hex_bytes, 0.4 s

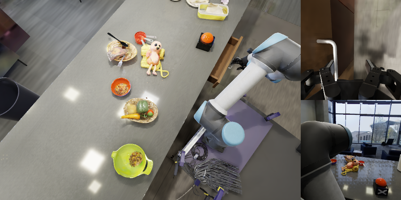R 708 1156 667, -25 96 15, 82 29 -50, 60. Camera 1048, 0 95 31, 100 0 0

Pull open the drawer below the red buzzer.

800AA573280A80280D4B4
